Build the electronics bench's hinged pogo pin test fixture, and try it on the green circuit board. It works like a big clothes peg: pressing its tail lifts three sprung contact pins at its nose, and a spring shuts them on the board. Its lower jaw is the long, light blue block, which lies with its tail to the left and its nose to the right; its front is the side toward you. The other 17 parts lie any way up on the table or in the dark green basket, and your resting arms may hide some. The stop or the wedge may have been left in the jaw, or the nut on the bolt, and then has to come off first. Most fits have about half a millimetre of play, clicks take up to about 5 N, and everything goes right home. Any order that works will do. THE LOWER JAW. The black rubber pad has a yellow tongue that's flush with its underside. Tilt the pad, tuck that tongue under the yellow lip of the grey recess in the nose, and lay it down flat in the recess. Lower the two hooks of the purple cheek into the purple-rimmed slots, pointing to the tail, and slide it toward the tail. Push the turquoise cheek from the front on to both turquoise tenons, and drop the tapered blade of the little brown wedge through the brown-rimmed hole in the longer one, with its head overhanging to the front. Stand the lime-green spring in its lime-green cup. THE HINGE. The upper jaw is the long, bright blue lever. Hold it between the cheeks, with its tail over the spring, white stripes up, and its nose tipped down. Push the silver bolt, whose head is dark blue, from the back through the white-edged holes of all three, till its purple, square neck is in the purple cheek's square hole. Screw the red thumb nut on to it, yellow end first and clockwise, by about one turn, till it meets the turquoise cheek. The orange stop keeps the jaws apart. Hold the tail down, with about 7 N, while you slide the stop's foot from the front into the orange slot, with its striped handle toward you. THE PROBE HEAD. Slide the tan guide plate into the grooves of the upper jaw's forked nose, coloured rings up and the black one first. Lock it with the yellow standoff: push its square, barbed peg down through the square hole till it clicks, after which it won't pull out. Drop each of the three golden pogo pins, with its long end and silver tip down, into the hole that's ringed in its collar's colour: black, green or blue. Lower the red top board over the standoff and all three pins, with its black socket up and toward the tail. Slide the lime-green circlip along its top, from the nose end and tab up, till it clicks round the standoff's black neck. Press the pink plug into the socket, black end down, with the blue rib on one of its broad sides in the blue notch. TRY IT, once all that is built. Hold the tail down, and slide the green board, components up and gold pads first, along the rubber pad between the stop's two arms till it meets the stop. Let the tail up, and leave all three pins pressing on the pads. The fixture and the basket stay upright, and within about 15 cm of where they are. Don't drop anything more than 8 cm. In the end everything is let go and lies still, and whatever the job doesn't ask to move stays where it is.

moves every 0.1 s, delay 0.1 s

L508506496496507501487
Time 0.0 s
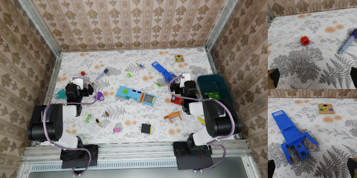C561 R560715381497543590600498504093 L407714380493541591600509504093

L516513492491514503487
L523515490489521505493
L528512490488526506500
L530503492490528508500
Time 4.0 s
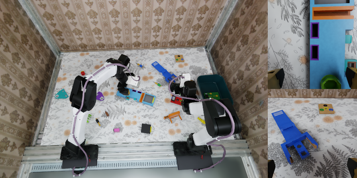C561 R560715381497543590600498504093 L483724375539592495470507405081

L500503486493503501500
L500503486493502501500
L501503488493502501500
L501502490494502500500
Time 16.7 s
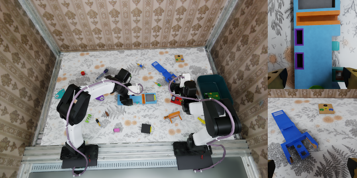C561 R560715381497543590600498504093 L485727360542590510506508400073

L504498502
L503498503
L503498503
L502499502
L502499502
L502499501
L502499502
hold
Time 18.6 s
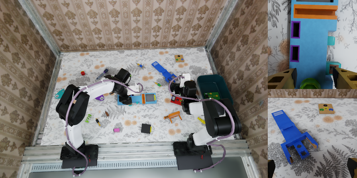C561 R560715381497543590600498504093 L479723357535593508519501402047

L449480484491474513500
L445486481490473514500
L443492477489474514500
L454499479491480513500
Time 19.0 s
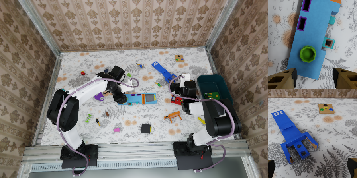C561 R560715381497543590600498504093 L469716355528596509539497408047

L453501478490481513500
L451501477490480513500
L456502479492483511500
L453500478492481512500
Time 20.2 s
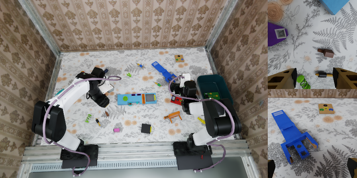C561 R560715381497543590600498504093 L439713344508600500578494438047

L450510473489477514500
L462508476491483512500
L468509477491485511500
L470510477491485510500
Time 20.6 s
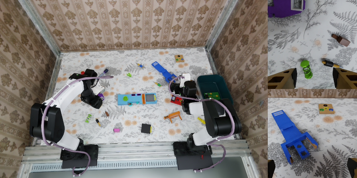C561 R560715381497543590600498504093 L430715341502600496588496453047

L471510477491486509500
L474509479491487509500
L477509480492489508500
L479510480492490508500
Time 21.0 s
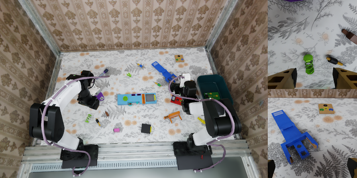C561 R560715381497543590600498504093 L425717339501600492593497464047

L481510480492492508500
L483510480492493508500
L484511480492494507500
L484512479491493507500
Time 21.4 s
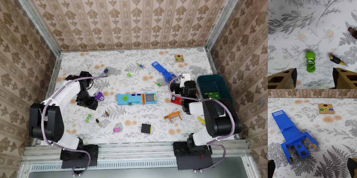C561 R560715381497543590600498504093 L423718338499600490595498470047

L485511481492494507500
L487509483492496507500
L488509484493497506500
L488509484493497506500
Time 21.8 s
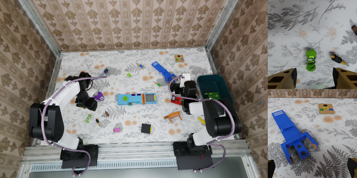C561 R560715381497543590600498504093 L422718337499599489596498472047

L488509484493498506500
L488508485493498506500
L490506487494498505500
L493504491495499504500
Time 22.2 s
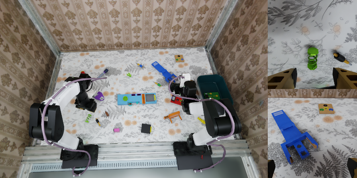C561 R560715381497543590600498504093 L420720335496599486597500474047

L496503492496499502500
L498502495497500501500
L499500497
hold
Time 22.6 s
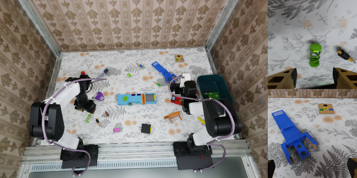C561 R560715381497543590600498504093 L419721333494598483597501475047

hold
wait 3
L502510508505503499500
L503519514510506498500
L503519514511505498500
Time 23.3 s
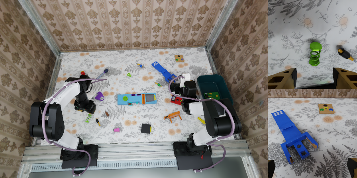C561 R560715381497543590600498504093 L419723332494598482597501474047

L503519512510506498500
L503516510509506498500
L503515506508506498500
L502513506507505498500
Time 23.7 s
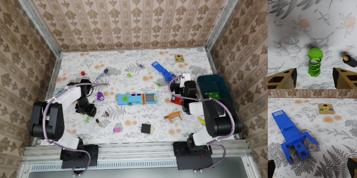C561 R560715381497543590600498504093 L419729329494598483596501472047

L503510508507505498500
L503509509507504499500
L503506510506503499500
L503506510506503499500
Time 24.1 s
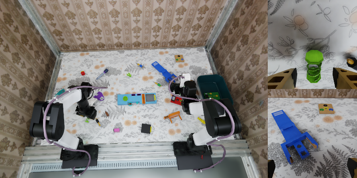C561 R560715381497543590600498504093 L419732328494598483596501471047

L502507509505503499500
L502509507504503499500
L502509506504503499500
L502508507504503499500
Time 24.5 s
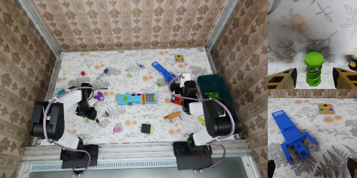C561 R560715381497543590600498504093 L419733328494598483596501471047

L502506508504503499500
L502504509505503499500
L502504509505503499500
L502503509505503499500
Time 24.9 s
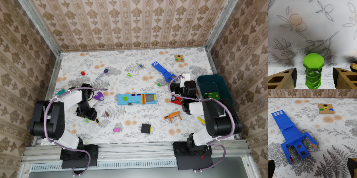C561 R560715381497543590600498504093 L419734328494598483596501471047

L502502510505503499500
L502502509504502499500
L502501506503502499500
L501501503
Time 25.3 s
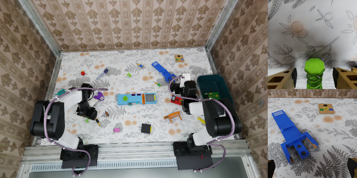C561 R560715381497543590600498504093 L419735330495599486595501469047

hold
hold
hold
L501499499500500500462
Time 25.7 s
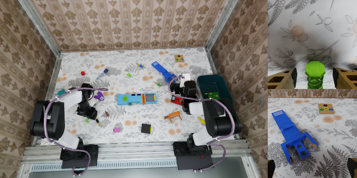C561 R560715381497543590600498504093 L419735330495599487595501468047

L501499499500500500462
L500499499500500500481
L500499500500499500490
L500499500500499500490
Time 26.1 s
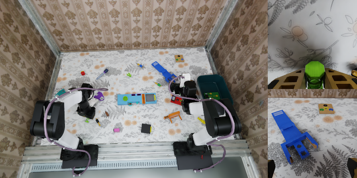C561 R560715381497543590600498504093 L419735330495599487595501468021

L500499500500500500490
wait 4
L506492501501502496490
L512484502502504491490
L516479505506507487490
L520475507509510483490
L523474510511511481490
L524475511512512480490
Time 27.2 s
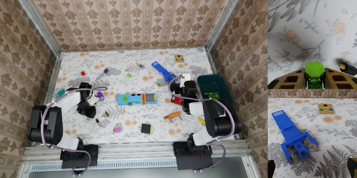C561 R560715381497543590600498504093 L423730332505600496592494461021

L526476512513513479490
L528475514514513478490
L530475517516513478490
L532475521517513477490
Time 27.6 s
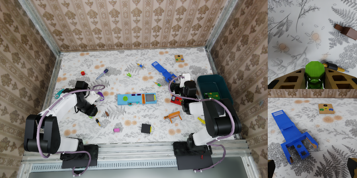C561 R560715381497543590600498504093 L429724334522598504585483450021

L533475523519514477490
L534474525519514477490
L536473525521514477490
L537473525521514477490
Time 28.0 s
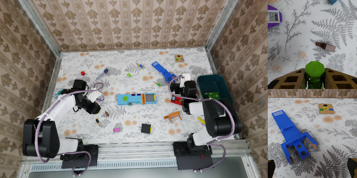C561 R560715381497543590600498504093 L437719339540591513575476438021

L538472526522515477490
L539471526522515477490
L540471525522516476490
L541472524522517476490
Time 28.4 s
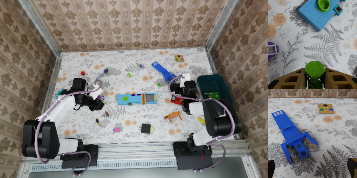C561 R560715381497543590600498504093 L445714345556580522564476427021

L541473522522517476490
L541476522522517477490
L540477520522517477490
L539476520522518477490
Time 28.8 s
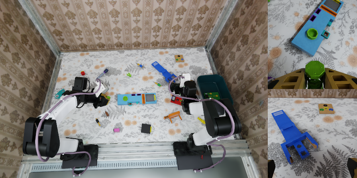C561 R560715381497543590600498504093 L454710350572564526550478416021

L537475519523518476490
L536475518523518476490
L535476515524518476490
L534476513524519476490
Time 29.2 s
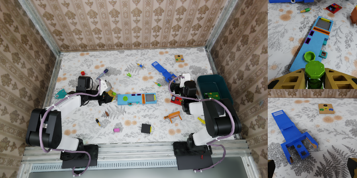C561 R560715381497543590600498504093 L463707355585546525535485407021

L531479510522518477490
L528481507521517478490
L524485504517516481490
L520489501515515482490
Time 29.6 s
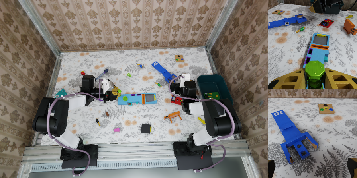C561 R560715381497543590600498504093 L470707359594528519521495402021

L516492500512513485490
L514496498509512487490
L511495496508510489490
L510494496508509490490
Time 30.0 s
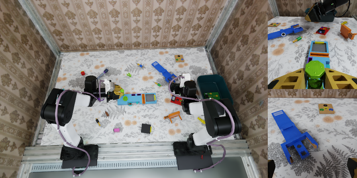C561 R560715381497543590600498504093 L474709360598517513514499401021

L508495496507508491490
L507499495506508493490
L506503495504507494490
L505506495503506495490
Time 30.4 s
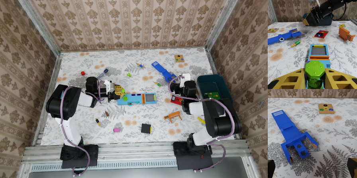C561 R560715381497543590600498504093 L475710361599512511510501401021

L504508495502505496490
L504508495502505497490
L504507494501505498490
L504504494501504498490
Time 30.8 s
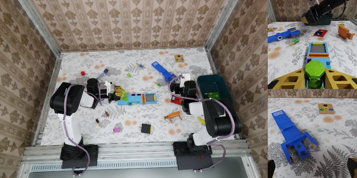C561 R560715381497543590600498504093 L475714361599511510510500400021

L504504495502504498490
L503506495502504498490
L503509495501504498490
L503509495501504498490
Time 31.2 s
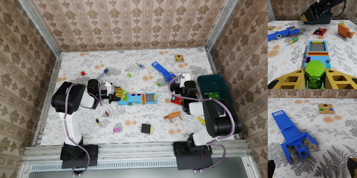C561 R560715381497543590600498504093 L475716360599511510510499400021

L503505495502504498490
L503501495502504498490
L503498495503504498490
L503498495503504498490
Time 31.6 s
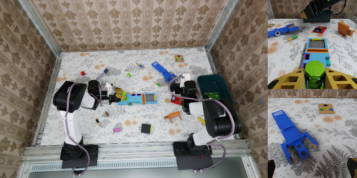C561 R560715381497543590600498504093 L475717360599512509510498400021

L503498495503504498490
L503498495503504498490
L503499496502504498490
L502500497501503498490
hold
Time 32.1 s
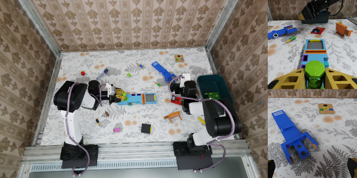C561 R560715381497543590600498504093 L476718359599510506507500400021

L501498501
L500498502
L500499502
L500499502
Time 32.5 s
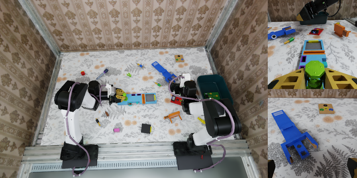C561 R560715381497543590600498504093 L476717358599509505506500400021

L500499502
L500500502
hold
hold
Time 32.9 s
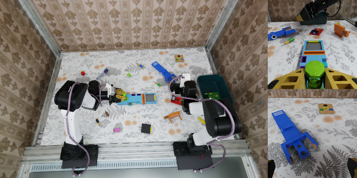C561 R560715381497543590600498504093 L476717359599509506506500400021

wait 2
L499504500499500501490
L499507499498501502490
L498506500499500502490
L498506501500500502490
L497504501
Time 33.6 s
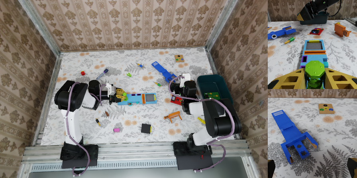C561 R560715381497543590600498504093 L476717359599510505505500400021

L498503501
L498504500
L499504499
L498504499
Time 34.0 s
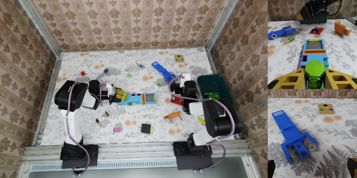C561 R560715381497543590600498504093 L476718359599510505505501400021

L498504499
L497505499
L497505499
L497505499
L497505500
L498505500
L498505500
L499504500
L500503500
